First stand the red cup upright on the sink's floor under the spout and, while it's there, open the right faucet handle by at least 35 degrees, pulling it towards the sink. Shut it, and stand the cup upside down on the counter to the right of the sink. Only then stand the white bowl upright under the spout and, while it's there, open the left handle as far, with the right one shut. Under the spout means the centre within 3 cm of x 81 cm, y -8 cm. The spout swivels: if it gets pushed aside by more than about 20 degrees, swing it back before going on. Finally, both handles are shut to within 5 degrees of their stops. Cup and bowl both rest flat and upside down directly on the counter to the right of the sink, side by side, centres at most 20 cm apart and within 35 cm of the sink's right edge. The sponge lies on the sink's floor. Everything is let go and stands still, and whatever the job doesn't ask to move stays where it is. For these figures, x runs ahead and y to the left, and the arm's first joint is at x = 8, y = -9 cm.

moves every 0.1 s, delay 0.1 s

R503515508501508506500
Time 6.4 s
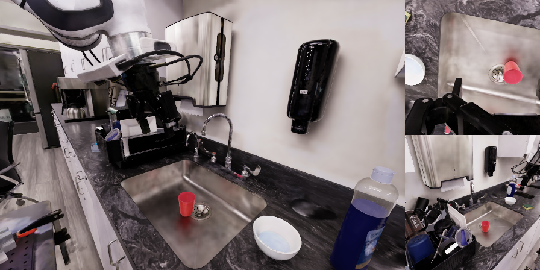C516 R474532348520598509420511560084e361435287

R506530516501517513500
R510542523502524518500
R515548529501527522500
R519550532501528523500
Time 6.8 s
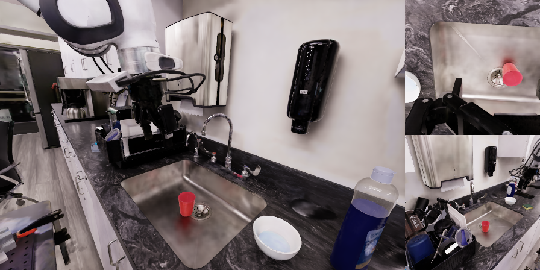C516 R473540351511599509430501571084e367434292

R521550533501528523500
R521549532501528523500
R521548532501529523500
R520547532501529523500
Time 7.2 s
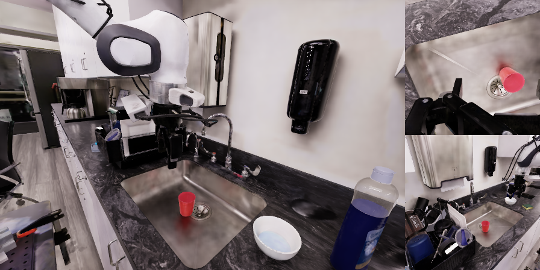C516 R476555359491599511454486588084e385435307

R520547532501529523500
R521547532501528523500
R521547532501528523500
R522548531502528523500
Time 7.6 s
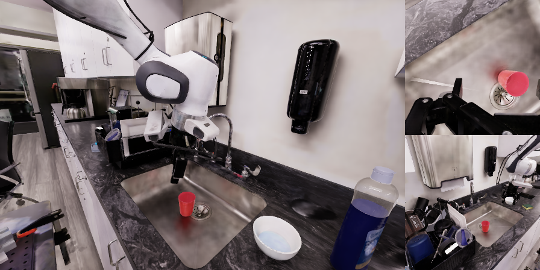C516 R479569367473595518486477596084e401442320

R522548531502529523500
R521548532502529523500
R521547533502529523500
R521547534503529523500
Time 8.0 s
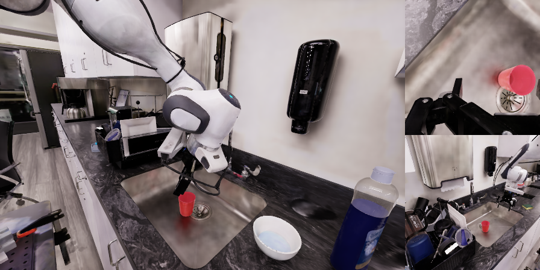C516 R483584374460587530519476595084e416454329

R521547535503529523500
R521546534503529523500
R521546534503528523500
R521546534504528523500
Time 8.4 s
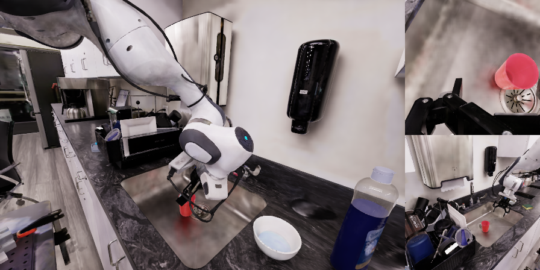C516 R486599382453577545551482584084e429469333

R521545535504529523500
R520540531504526521500
R518534528503522519500
R516523522503517514500
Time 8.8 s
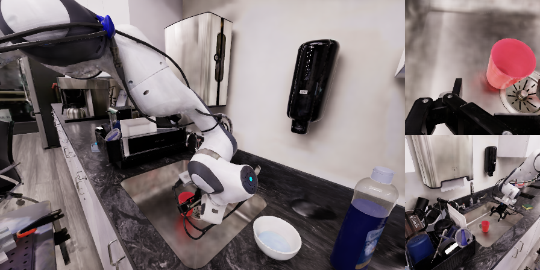C516 R490613390453566559574493567084e438483333

R514514519503513511500
R512504514503508507500
R510498511502505505500
R508495508502503503500
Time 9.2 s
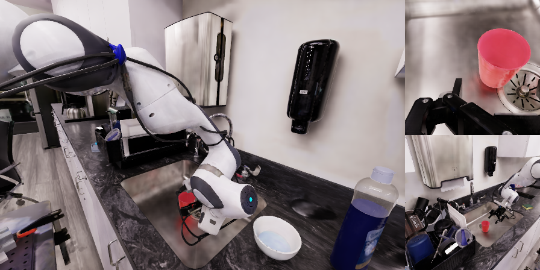C516 R492620394454561565581499558084e441492332

R507494507502503503500
R505494506502502503500
R504495505502502503500
R504497504502502502500
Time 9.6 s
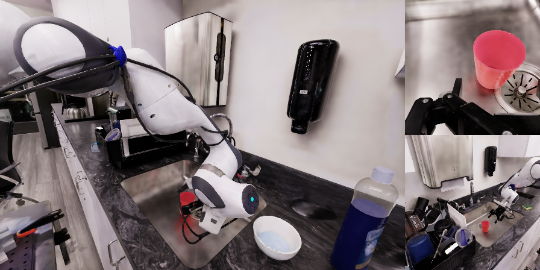C516 R493619395454560566582500557084e442492332

R503499503
hold
hold
hold
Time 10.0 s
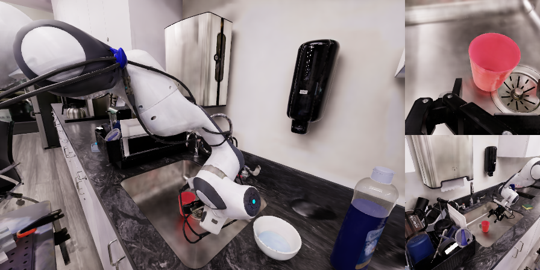C516 R494618395455558567583500556084e442493332

hold
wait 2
R493507508
R487515517
R482523525
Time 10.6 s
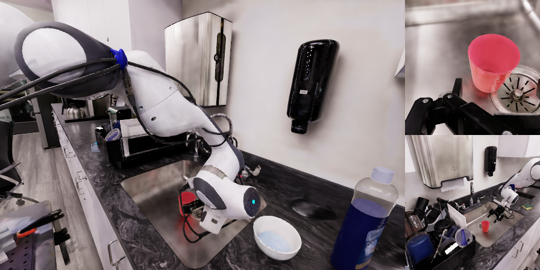C516 R493618397454557568583500556084e442494332

R480529528
R480533530498500497500
R481533530497500497500
R489525521497500496500
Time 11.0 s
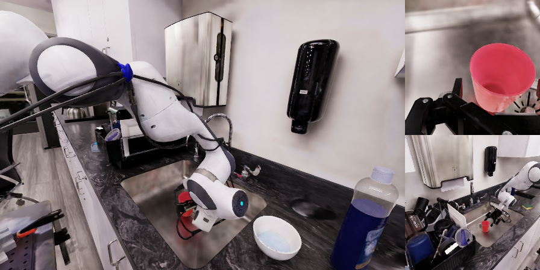C516 R486625405453556569583502556084e442497335

R497517511498500496500
R503510503498500496460
R506506499498500496460
R506505498498500496460
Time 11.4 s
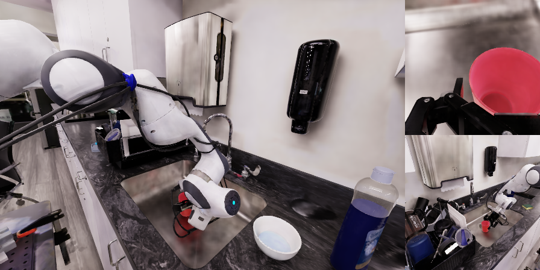C516 R483628410453556568583502556078e441500338

R505506497498500496460
R503506497498500497460
R501506497499500497460
R501505497
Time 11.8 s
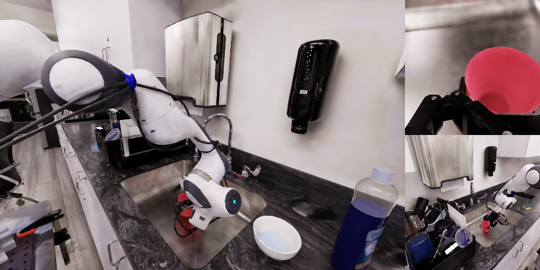C516 R484628410454557568583501556073e441500338

R501505497
R500505497
R500505497
R508492513499505498490
R515478529498509498490
R521478546498517499490
R522479558499523500490
R521485562499527501490
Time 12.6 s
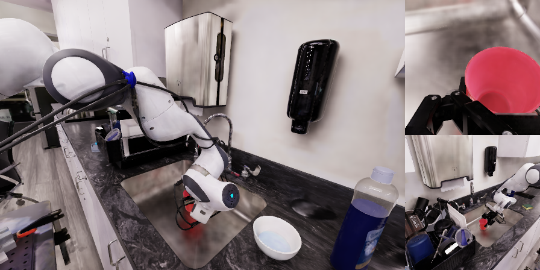C516 R491626418464559572589499545073e440499340

R520492560500528502490
R514504545500522503490
R511514531500515503490
R508519516501509503490
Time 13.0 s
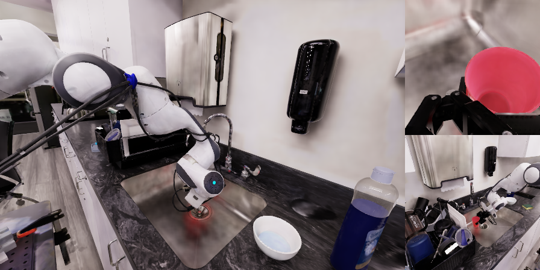C516 R496625434484560579598498521073e437499345

R507520509501505502490
R505512506502503502490
R503509505
R501509503501501501514
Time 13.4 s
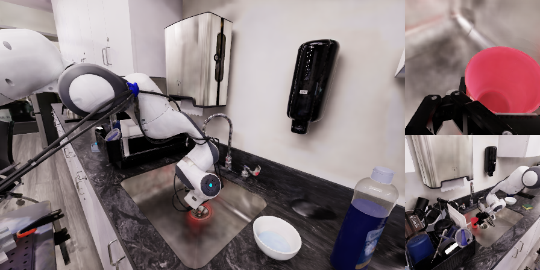C516 R498628436487559580599499516073e437503346

R500509503500501501511
R500509502500501501511
R499508503500501501507
R500502505
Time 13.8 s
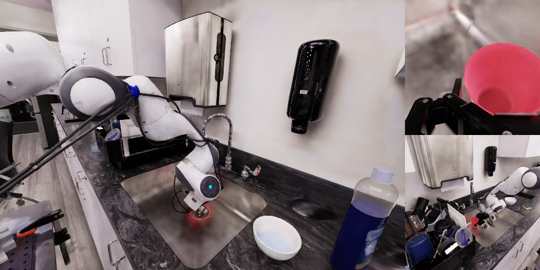C516 R498631436488560579599500516084e437504346

R502496505
R502493504
R502493501
R500496499
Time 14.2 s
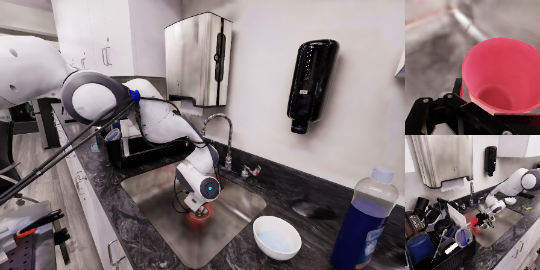C516 R498631437488559580599500515084e437506346

R499497498
R498498498
R501482477
R505467456
R511451439
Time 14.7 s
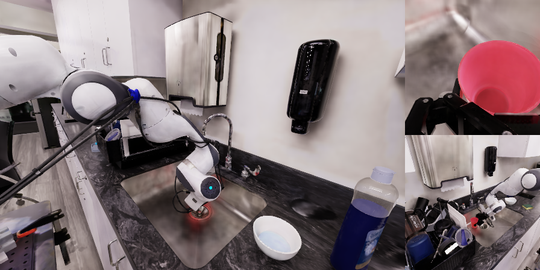C516 R500630436489559580599500514084e437504345

R512441429
R517435432501496501500
R521434438501495501500
R526437446500495502500
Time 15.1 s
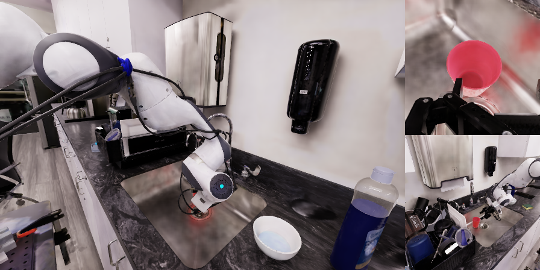C516 R510615418492559581599498511084e439492336

R529440451499495503500
R531442455499495503500
R535444457499496503500
R541446460499499502500
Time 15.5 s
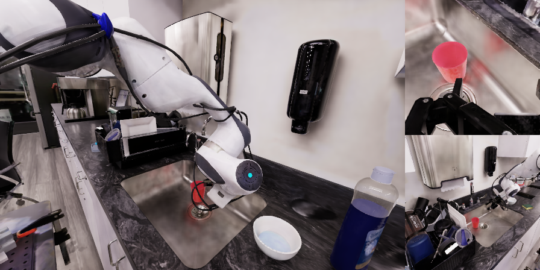C516 R523596404491558581599498512084e439483328

R545448461499501502500
R551454468500509503494
R557460475500516503494
R550471484501518503491
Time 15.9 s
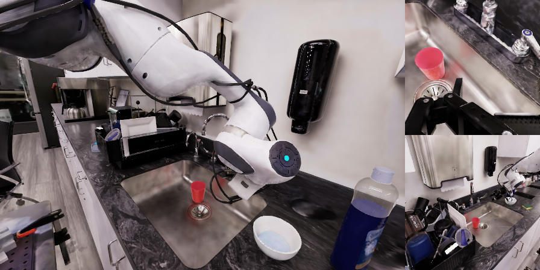C516 R540580392498558581600498504080e440480323

R545479492501519502500
R533488498501516501495
R525493500500512501500
R514498502500507501500
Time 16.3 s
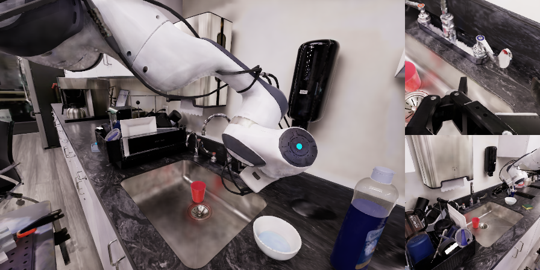C516 R553572388512557581599500485073e440480321

R508500503500504501500
R504502503
R502503503
R502503503
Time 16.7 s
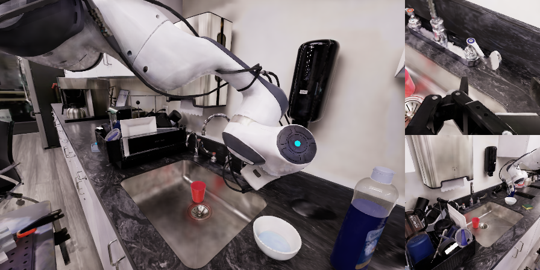C516 R556571388516557581598500481072e440480322

R501503503
R501503503
R501503502
R502503500
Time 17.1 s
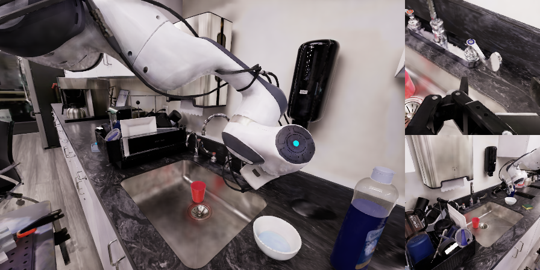C516 R556571389516557581598501480072e440480322

R502502499
R502501499
hold
hold
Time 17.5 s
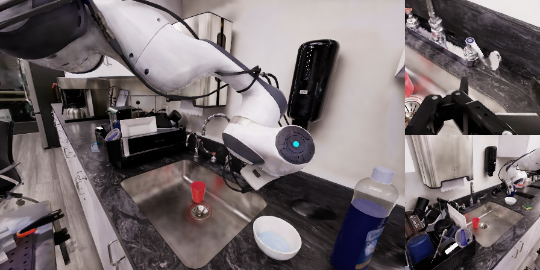C516 R556572388516557580598500480072e440481322

hold
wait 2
R501508512
R504516524
R504517525
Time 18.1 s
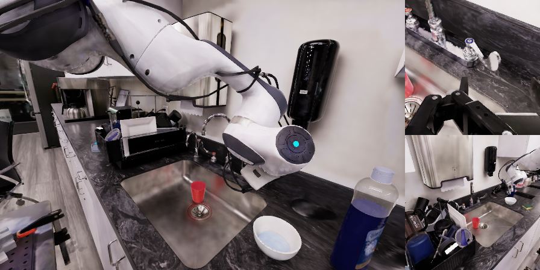C516 R556573390516557581598501480072e441482323

R508522531
R511524534
R511519528
R512521531
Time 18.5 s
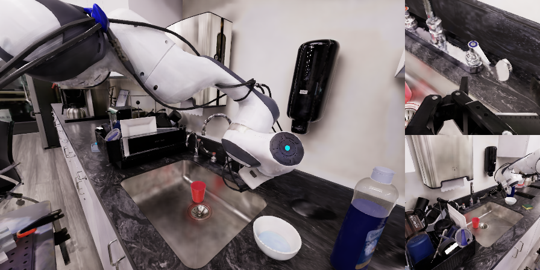C516 R557579399515558580598501481072e442488327

R514522533
R513518527
R512512517
R510506507
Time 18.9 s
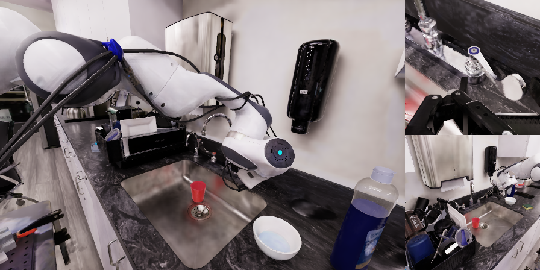C516 R558585408514558581598501481072e444497331

R506500500500501499480
R503498496500502499480
R493497494500504499471
R484497494500506499481
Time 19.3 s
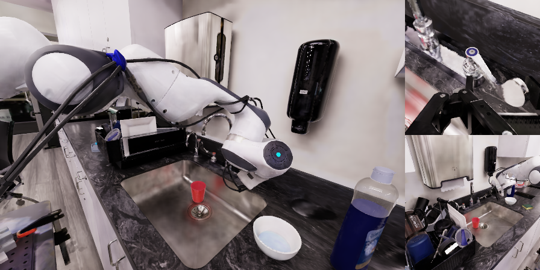C516 R559586409516557580598501480056e444500332

R472497495500508500489
R463495496500508500500
R465493496499505500500
R461493500498504500500
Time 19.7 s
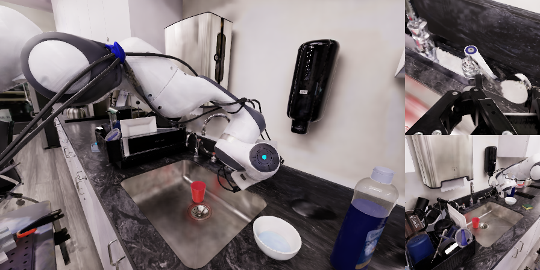C516 R557588409523556579596501471040e442495332

R461493503499503500500
R462493505499503500500
R467493504
R470493503498501499500
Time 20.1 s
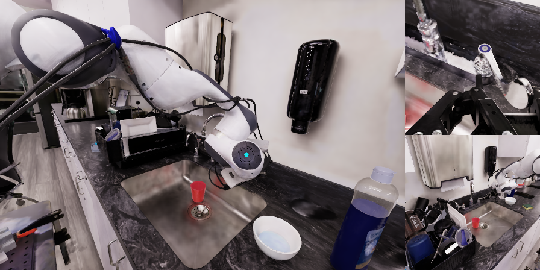C516 R551588410528557578594502466040e440488333

R474493503
R475493504499500499500
R476493505499500499500
R477493505
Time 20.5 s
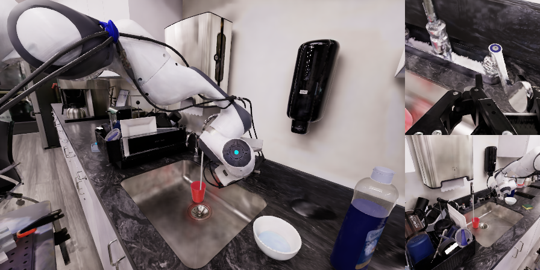C516 R548587411529557577593502463040e438485334

R477493505499501499500
R479493504
R481493502
R483493501
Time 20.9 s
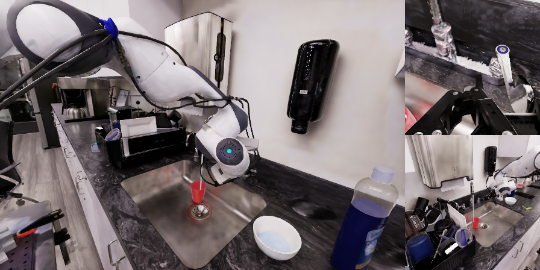C516 R546587413531557576592502461040e437483334

R485493499
R486493499498498498500
R487493499498498498500
R488494499
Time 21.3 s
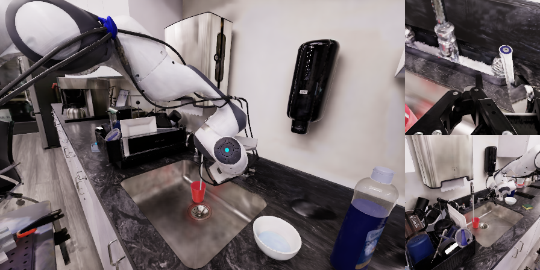C516 R544587413531557576592501461040e436482334

R490497498
R492499499
R495501499
R499502499
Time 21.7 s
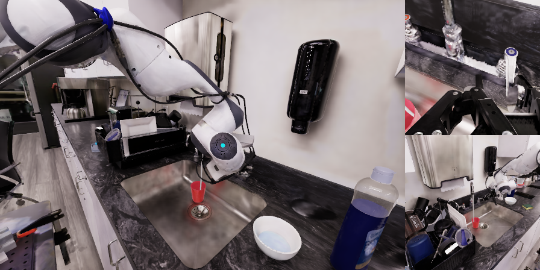C516 R542585413531558576593499462040e435479334

R501503499
R502503499
R502503499
R503502500
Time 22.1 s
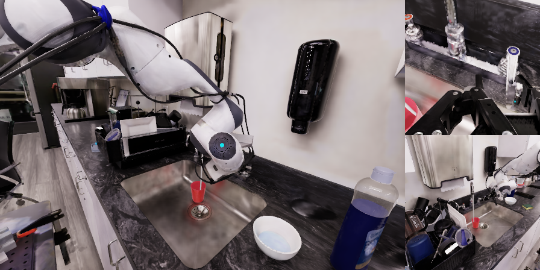C516 R541585413531558576593500462040e435478334

R503502500
R503501501
R503501501
R503501501
R503501501
R503501501
R503501501
R503501501
R503500502
R502500502
R502500501
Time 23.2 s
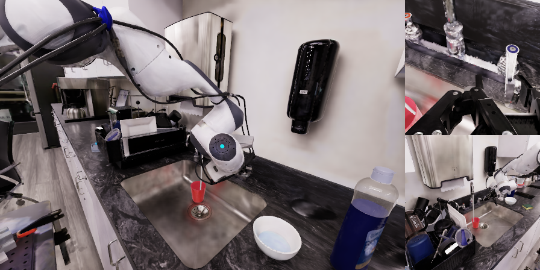C516 R541586413531558576593500462040e435479334

hold
hold
hold
hold
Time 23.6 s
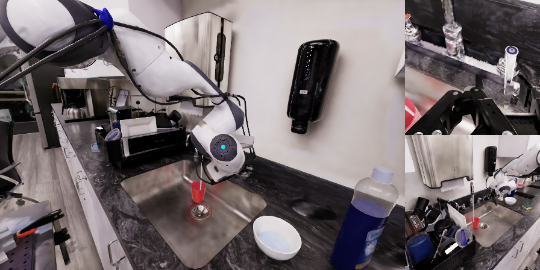C516 R542586413531557576593500462040e436479333

hold
R507499492500498500500
R515497484500496500500
R523496477500495501500
R528496474500495501500
R531498478500494501500
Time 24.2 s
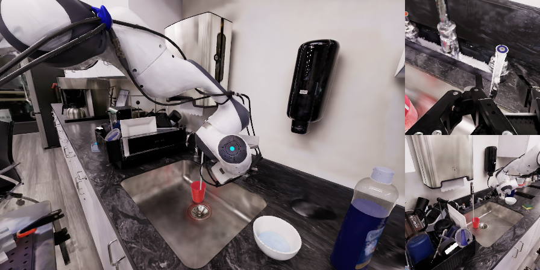C516 R546584409528557577594499466040e437481331

R534500484500493501500
R526502491499495501500
R527503497499496501500
R526503500499496501500
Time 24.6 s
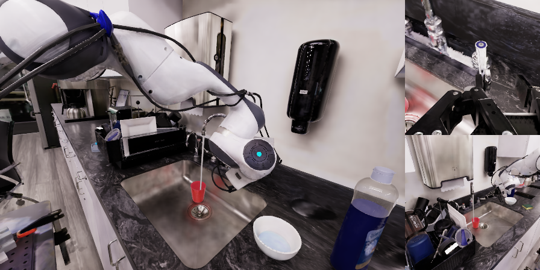C516 R553583403522556580596500474040e441486328

R527503502499495501500
R523502502499497501500
R522502503
R519502504499499501500
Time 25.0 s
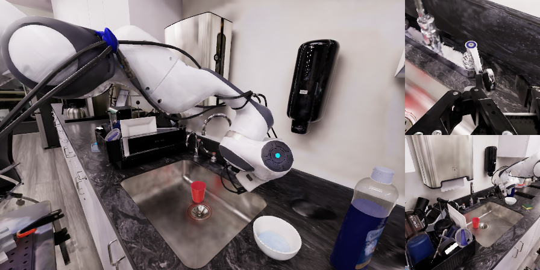C516 R558584403518557581598500479040e443493328

R518502504
R514501503
R513501503
R513501503499500500500
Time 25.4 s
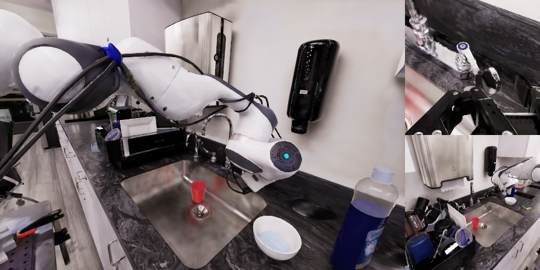C516 R562584404516557581598500480040e445499328

R513500503
R513500503
R511500503
R511500502
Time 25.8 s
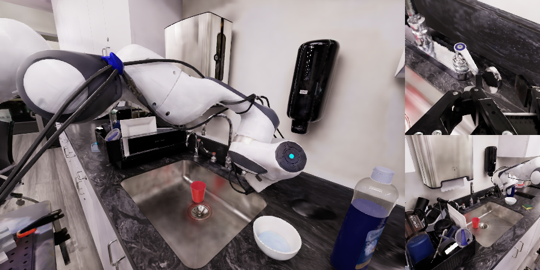C516 R563584404514557581598500482040e446502328

R511500502
R511500502
R511500502499503500500
R511500502499503500500
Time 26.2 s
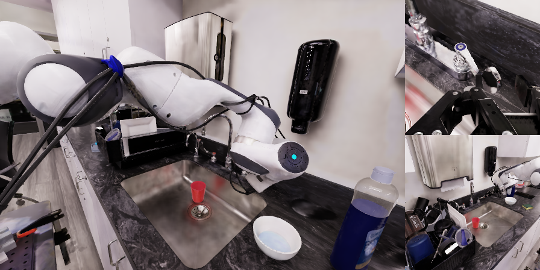C516 R563584404513557581599501483040e446504328

R511500502499503500500
R511500502499504499500
R511500502499504499500
R511500502499504499500
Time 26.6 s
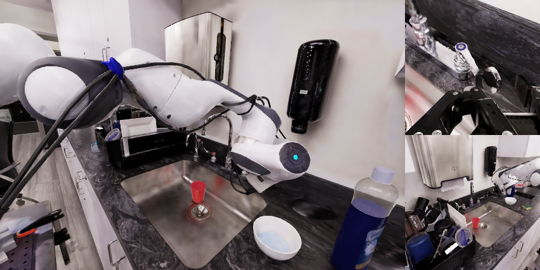C516 R563584404512557581599501484040e446504327

R511500502499504499500
R503488485499504499509
R495477468499504499509
R470478465501502499519
R444482468502499499511
R419493482504496500520
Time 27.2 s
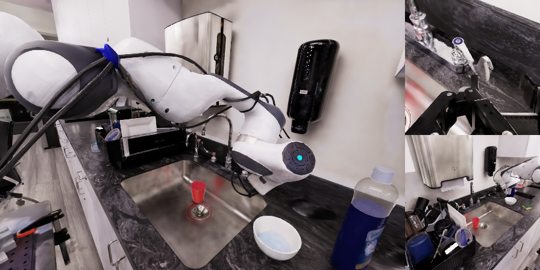C516 R563582398514556582599500483054e445498325

R403502492504495501511
R398512500504495501518
R398518503504495500510
R406527508505496500513
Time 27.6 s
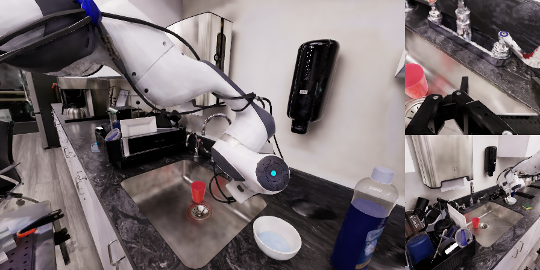C516 R541585397508551586600501490074e441483322

R415535512505496499505
R428544518505497499505
R438550524506497499500
R449555529507497499500
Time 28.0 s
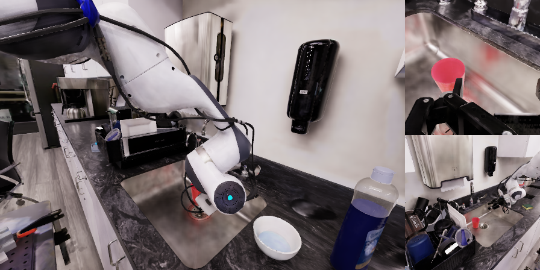C516 R517597403503545589600501497083e440479322

R457561532507498500500
R466556530507498500500
R475549528507499499500
R486536522506500499500
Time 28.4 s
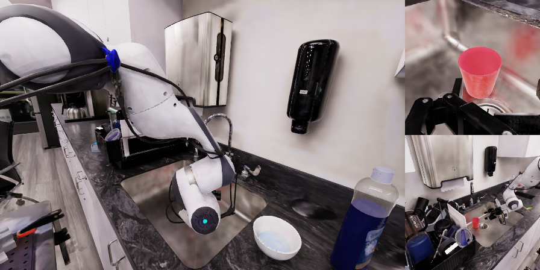C516 R502614412498539592600501501084e443489324

R492526517504500499500
R498514511
R501505508
R502501505
